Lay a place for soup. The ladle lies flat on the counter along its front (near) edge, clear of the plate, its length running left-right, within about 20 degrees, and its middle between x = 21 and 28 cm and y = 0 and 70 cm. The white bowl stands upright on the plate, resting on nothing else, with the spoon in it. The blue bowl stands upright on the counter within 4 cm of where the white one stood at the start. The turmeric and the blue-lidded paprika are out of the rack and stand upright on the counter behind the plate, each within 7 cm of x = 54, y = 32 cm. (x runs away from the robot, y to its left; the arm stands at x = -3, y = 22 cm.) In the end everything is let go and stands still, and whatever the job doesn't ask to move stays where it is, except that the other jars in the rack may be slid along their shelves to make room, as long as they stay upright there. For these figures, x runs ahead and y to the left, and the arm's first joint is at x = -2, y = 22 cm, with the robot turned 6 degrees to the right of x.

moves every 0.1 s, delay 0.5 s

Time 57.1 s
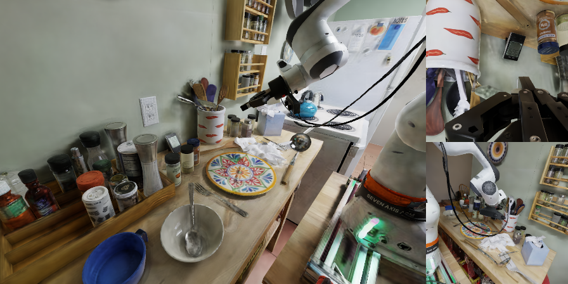C527 R529544415421559517480500402001e624441321

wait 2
R499499506e497499504
R498494520499503501500e493498511
R497486543498507502500e486496522
R498478571497511503500e478495536
R503473600496516503500e469495550
R512473625495519503500e462497564
R525476644495522502500e458501575
R520488610496516501500e466502561
R529492617497517500500e465508566
R540494623498518500500e466513570
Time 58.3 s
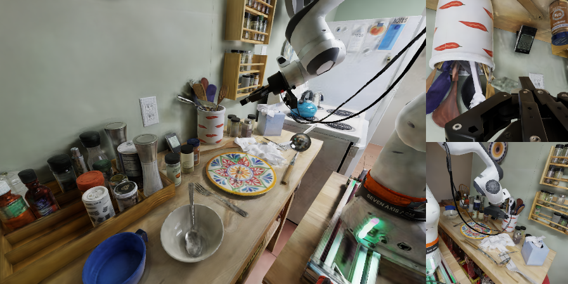C527 R529539425420557521473498404001e622440325

R532494597499514500500e474512555
R546493607500516499500e475517560
R555494610500517498500e476522563
R567492617500519497500e477527566
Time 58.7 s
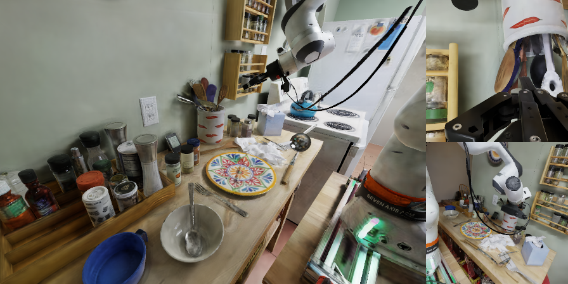C527 R537531459424555535454494411001e614440340

R550495589500514497500e482523552
R548498581501512497500e485525550
R542499570501510497500e487525546
R540498564501509497500e490524541
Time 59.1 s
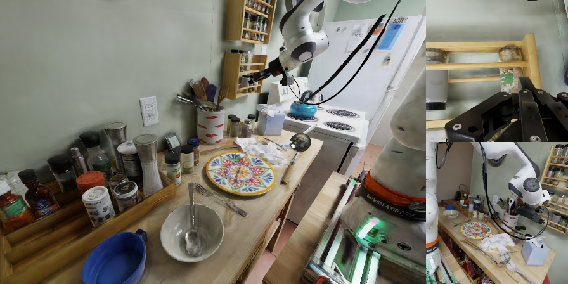C527 R552528492433556549438494422001e607444356

R532498550501507497500e492521533
R517500533500504499500e495515523
R505500520
R499500512
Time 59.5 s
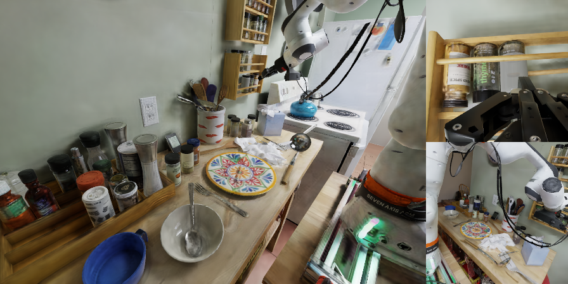C527 R570526516444558559427498432001e603449369

R499499508
R500499506
R500499505
R500500504
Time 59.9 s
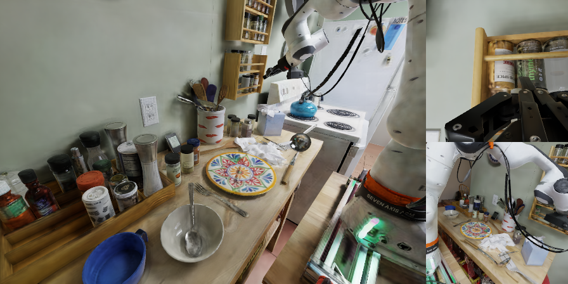C527 R578526526449559563423501437001e601453376

R499500503
R499501501
hold
hold
